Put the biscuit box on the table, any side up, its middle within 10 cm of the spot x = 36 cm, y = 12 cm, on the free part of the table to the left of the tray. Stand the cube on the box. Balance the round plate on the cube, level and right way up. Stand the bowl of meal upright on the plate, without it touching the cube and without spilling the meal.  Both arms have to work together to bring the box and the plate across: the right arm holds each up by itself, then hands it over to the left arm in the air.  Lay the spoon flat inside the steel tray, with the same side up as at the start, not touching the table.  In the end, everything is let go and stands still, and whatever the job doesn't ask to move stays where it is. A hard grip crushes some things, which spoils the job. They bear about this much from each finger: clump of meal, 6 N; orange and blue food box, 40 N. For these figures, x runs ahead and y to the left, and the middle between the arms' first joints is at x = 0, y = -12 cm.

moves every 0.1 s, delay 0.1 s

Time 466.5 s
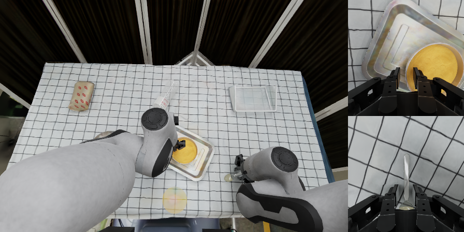C568 R576710270499600500533500406026e579550217 L504698293514599500599486499024e455553226

R501498499 L498498498
R501498499 L498498498
R501498499 L498498498
R501498499 L498498498
R501498499 L498498497
R501498499501500499474 L499498497500500501476
R501498499501500499474 L499498498500500501476
R501498499501500499476 L500499499500500500476
R502499498500500500491 L500500499500499500491
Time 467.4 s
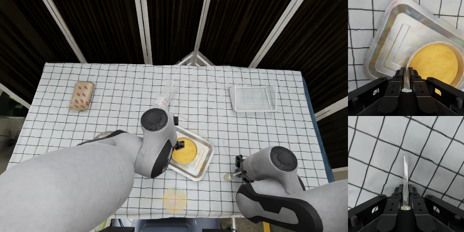C568 R576710270500600500533500406008e579550217 L504697293514599500599486498007e455552226

R502499498500500500492 L500500500500499500495
R502499499501500500492 L501500500500499500495
R501499499 L501500500500499500495
R501499499
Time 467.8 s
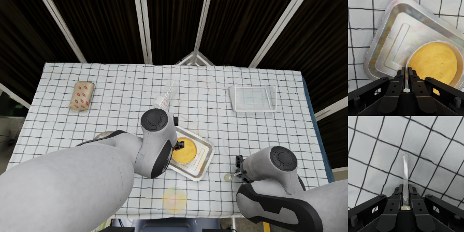C568 R577710270500600500533500406008e578550217 L503697293514599500599486499005e455552225

hold
hold
hold
hold
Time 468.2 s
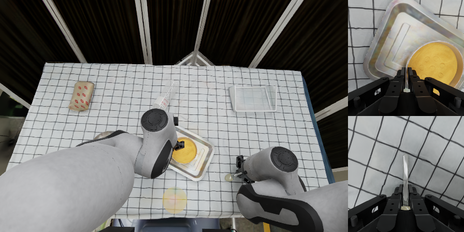C568 R577709270500600500533499406008e578550216 L504697293514599500599486499005e455552225

hold
hold
hold
hold
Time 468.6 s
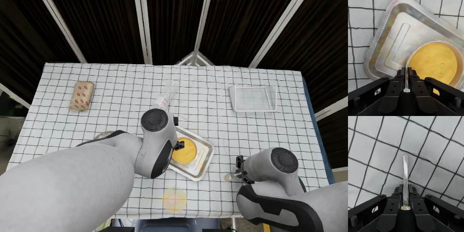C568 R577709270500600500533500406008e578550216 L504697293514599500599486499005e455552225

hold
R500492500 L500491501
R500484500 L500482500
R498469500499501500492 L496469500
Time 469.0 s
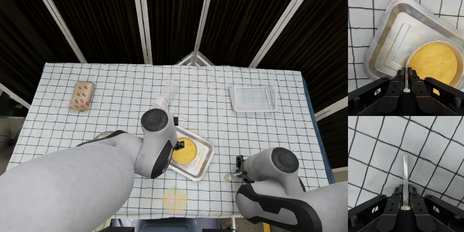C568 R576709270499600501533501406008e576550215 L504697293514599500599486499005e455552224

R498456499 L492458500
R490458500498505497492e425488445 L486449499
R479461505499508496492e434493450 L482445499
R468467509499509497492 L479447497
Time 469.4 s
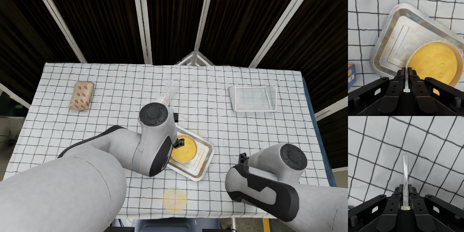C568 R576701271498600501530501405008e564547207 L502688293513599500599487499005e452549217

R462479511499511498492 L477448496
R458489512498514500492 L477451495
R456496514498515502492 L478451495
R454499516498516503492 L475453495500502497495
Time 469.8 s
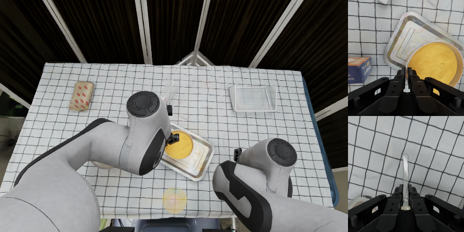C568 R568694274503600502521502402008e552546198 L496673292511599500599489501005e448545204

R454500517497516504492 L473455495500502497495
R454501517497516504492 L471456496500502496495
R454502518496515504492 L467461495500502496495
R454503518496515505492 L463465495500503496495
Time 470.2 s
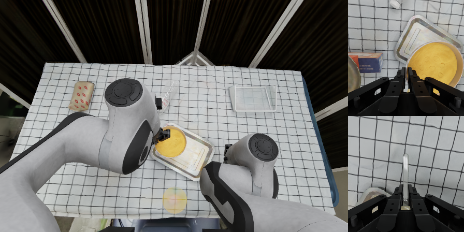C568 R558693278504600504507503400008e550546198 L488660292511599500599489501005e444545192

R453503519496515505492 L461469495500503497495
R452503519496515506492 L457476494501503497495
R451502519496515506492 L455481494501503497495
R450502519496515506492 L452485494501503498495
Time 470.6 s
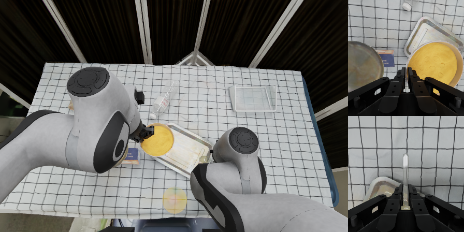C568 R548693282505600504493504400008e552547202 L476652291512599499599488502005e441545184

R450501520496516507492 L450490494501503499495
R449500520496516507492 L449493494501503499495
R450500520496516508492 L449494494501504499495
R450500520496516507492 L449495494501504499495
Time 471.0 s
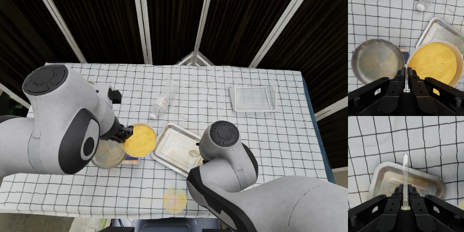C568 R537693286505600504480505402008e560547209 L462649289513599499599487502005e440546178

R451501519496516506492 L449495494501504499495
R454502518496515504492 L451495495502503499495
R464502514496511503492 L464495496502503499495
R471508513496509502492 L469497496501504500495
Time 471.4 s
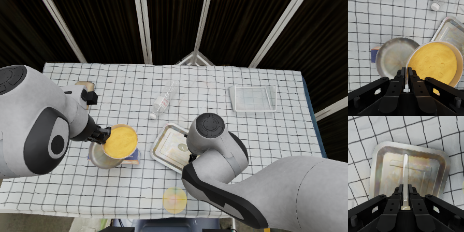C568 R526693291502600503467504406008e566549217 L447649288514599499599486503005e439546176

R478513512497508502492 L473499496501504500495
R481517511497508502492 L474500496501504500495
R482518510496507502492 L475500497501504499495
R482516509497506502492 L478500498501504499495
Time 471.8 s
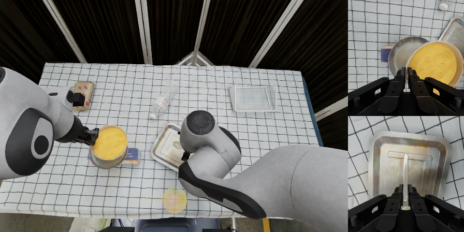C568 R522695292502600503461503408008e567551222 L440650287513599499599487502005e439547175

R484513509497505502492 L483499499501504499495
R487512509498504502492 L489502500501504500495
R490512508498503501492 L493504500501504500495
R491512508498503501492 L495507501501503500495
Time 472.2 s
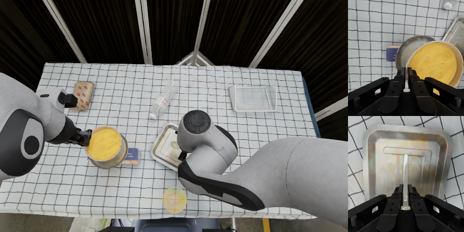C568 R519697293501600502459502409008e568553227 L436650287514599499599486502005e438547175

R491513508498503501492 L495508502502503500495
R491514508498503502492 L495509504502503500495
R491512508499503502492 L494508505502503500495
R490510508499503502492 L494506505502503500495
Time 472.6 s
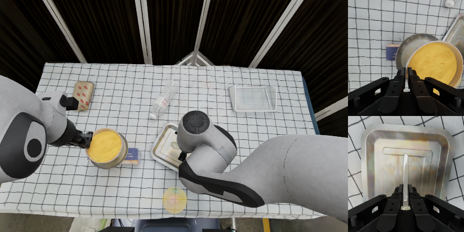C568 R520700293502600501459502409008e569555229 L436652286514599499599487502005e438547175

R490508508499502502492 L494503506502504500495
R490506509499502502492 L494502507502504500495
R490506509 L494501507502503500495
R490506509 L494501507502503500495
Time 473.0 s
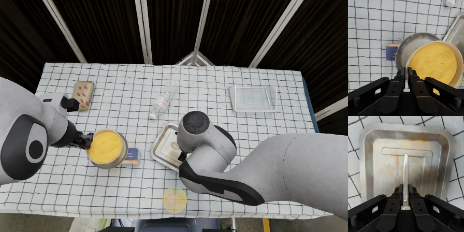C568 R520700293501600501459501409008e569555230 L436653285513599499599487502005e438547175

R491506507 L495502506
R494506504 L497502505
R497504501 L500502504
R500502499 L502502503
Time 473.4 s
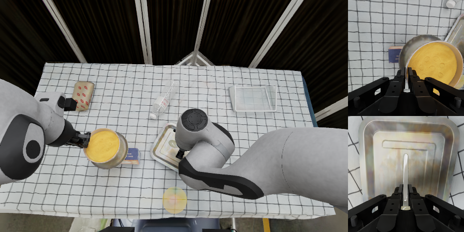C568 R517702295499600501457500410008e571557233 L434653286513599501599487499005e439546176

R502499499 L503500503
R503497499 L503499502
R503496499 L503498502
R502496499 L502497502
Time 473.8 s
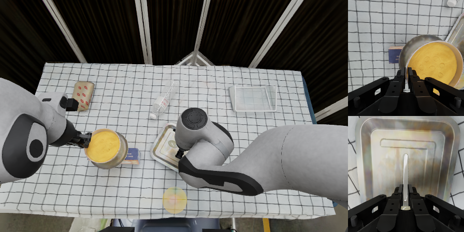C568 R517703295499600499457499410008e571558235 L434654287513599500599487499005e439546177

R502496499 L501497501
R502496499
R502496499
R502496499
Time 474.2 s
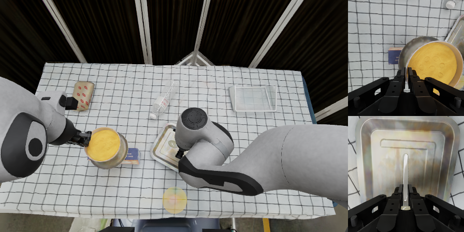C568 R517703295499600499457499410008e571558234 L434654287513599501599487499005e439546177

R502497499
R502498499
R501499498
R501501497
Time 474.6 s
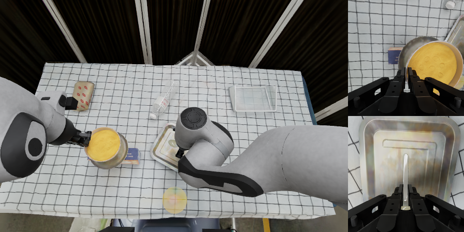C568 R517702296500600500457500410008e571558234 L434654287513599501599487499005e439546177

R500502497
R500502497
R500501498
hold
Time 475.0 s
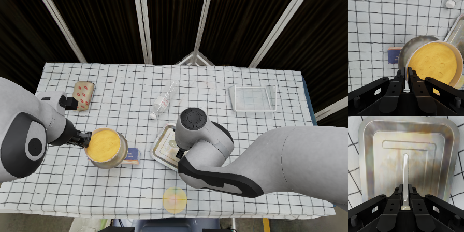C568 R517702295500600500457500410008e571557233 L434654287513599500599487499005e439546177

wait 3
R500505500 L501505500
R500508500 L501510499
R500511500 L501513499
R499511501 L501513499
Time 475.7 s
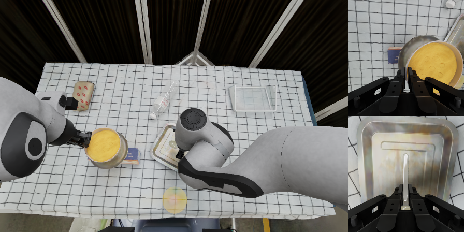C568 R518702294501600499457500410008e571558234 L434654287514599500599486499005e439546177

R498513502 L501514500
R497514502 L501514500
R496514502 L501512500
R495516502 L501512500
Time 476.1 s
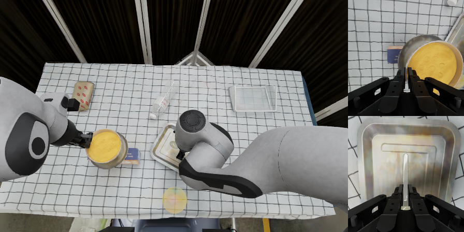C568 R519703294502600500457501410008e570558234 L434656287514599498599486500005e439546179

R495518502 L501512500
R494517502499500503492 L501510500
R494515502499500503492 L501509500
R494513502499500503492 L501507500
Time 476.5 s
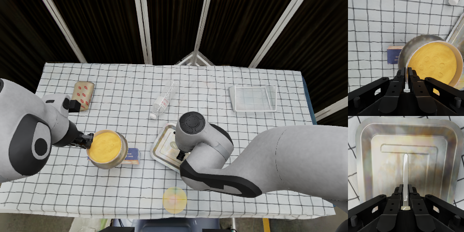C568 R519705294503600501456502410008e569558235 L434658287514599498599486500005e439546180

R494511503499499503492 L501506501
R494510503499499503492 L501506501
R494510503499499503492 L501506500
R494510503 L501505500
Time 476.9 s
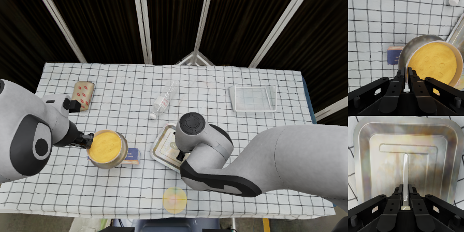C568 R519706294502600501457501410008e570559236 L434658287514599499599486500005e439546180

R495508504 L501504499
R496504505 L501502499
R497501505
R499498503
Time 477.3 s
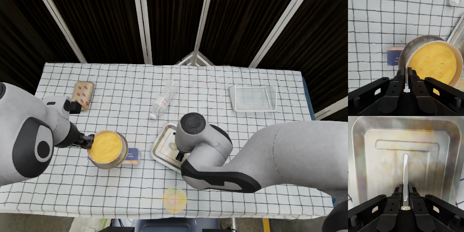C568 R517709294499600499457499410008e571561239 L434659287514599500599486499005e439546180

R501497501
R502497499
R502498499
R502498499
R502498499
R502498499
R503498499
R503498499
R503498499
R503498499501500499522 L500500499500500500519
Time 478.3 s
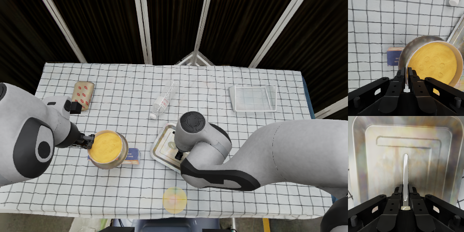C568 R517709295499600500457499410008e571562239 L434660287514599500599486499005e439546180

R503498499501500499522 L500500500500500500519
R503498499501500499522 L500500500500500500519
R502498498500500499511 L500499500500500500509
R502499497 L499498500
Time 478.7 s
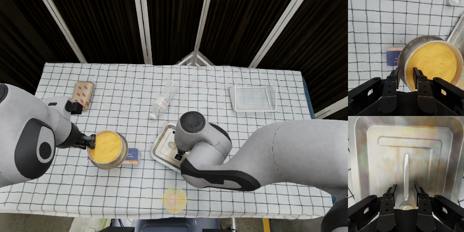C568 R517708296499600500457500410030e571561239 L435660287514599500599486499024e439546180

R501500497 L499498500
R500500497 L498498500
R500500498 L498498500
L498498500
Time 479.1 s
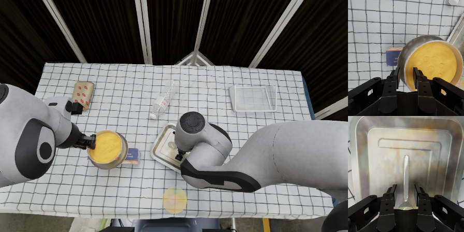C568 R517708295500600500457500410030e571561238 L435660287514599500599486499024e439546180

L499498500
L499498500
L499498500
L499498500
R499489500 L498488500
R500478500 L496477500
R505460507 L486468499
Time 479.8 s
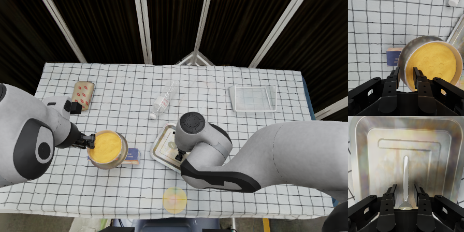C568 R517707295500600500457500410030e570560237 L435659287514599501599486499024e439546179

R512445514 L476461499
R518445518 L465466498
R520453518 L461473497
R517464515 L463482496
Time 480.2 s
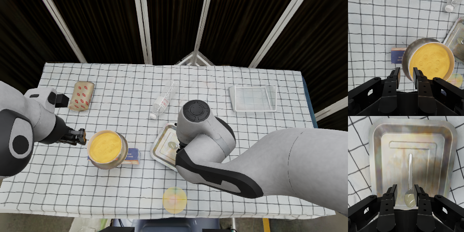C568 R519694299500600500455500411030e570555229 L430649288515599502599485500024e439547175

R511474511 L469489496497502502500
R507480509 L475493497497502502500
R503487507499498502500 L482496498497502502500
R501488508499498502500 L484497499497502502500
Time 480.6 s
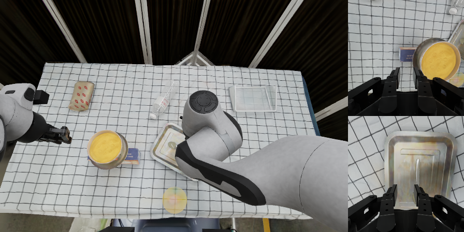C568 R524686301502600501455502411030e567551221 L422644287516599503599484501024e439547174

R500488508499498503500 L485498498497502502500
R500487508498498503500 L484498498497502502500
R501487509499498503500 L483498498497502502500
R502486510499498502500 L483498499497503502500
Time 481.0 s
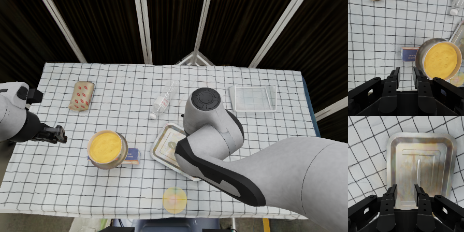C568 R524684302502600501455502411030e567550219 L419643287516599503599484501024e439547174

R502487509499498502500 L483499499497503502500
R501488508499498502500 L485500499497502502500
R500490507499498502500 L488501499496502502500
R499492506499498502500 L490503499496502503500
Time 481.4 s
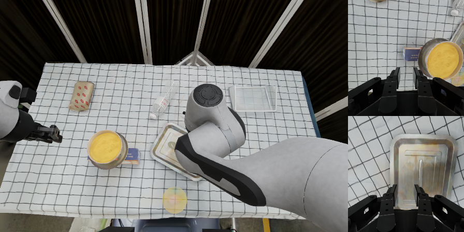C568 R525682303502600501455502411030e566550218 L417641287516599503599484501024e438547173

R498494505498498503500 L492503499496502503500
R498495504498498503500 L492504500496502503500
R498495504498498503500 L493504500496502502500
R498495505499498503500 L494503501497502502500
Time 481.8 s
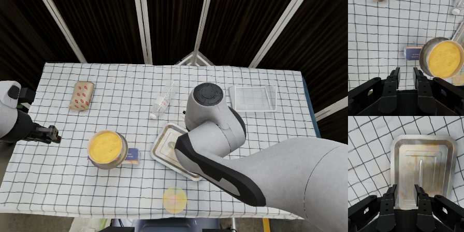C568 R525682303502600501455502411030e566549218 L416641286515599502599485500024e438547174

R498495505499498502500 L495503502
R498497504 L497503503
R498499502 L499502502
R498501500
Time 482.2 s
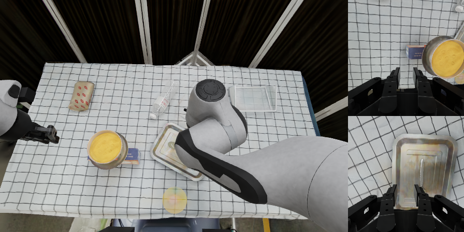C568 R525680305501600501456501410030e566549218 L414642287514599500599486499024e438546176

R498502499
R498503499
R499503499 L501499499
R499503499
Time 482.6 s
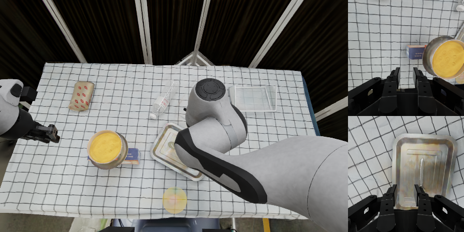C568 R525680305501600500457501410030e566549218 L414642287513599499599487499024e438546177

R499503499
R499503499
R499503499
R499502500
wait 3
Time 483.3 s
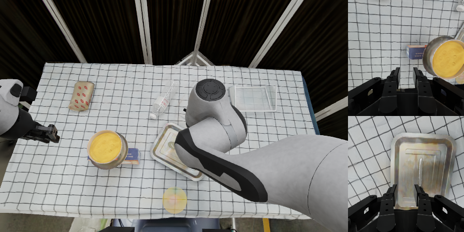C568 R525681304500600499457499410030e567550218 L414642287513599499599487499024e438546177

hold
hold
hold
hold
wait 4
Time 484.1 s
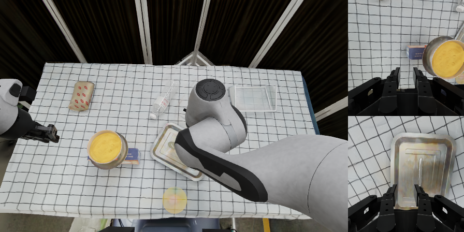C568 R525681304500600499457499410030e567550218 L414642287513599500599487499024e438546176

hold
hold
hold
hold
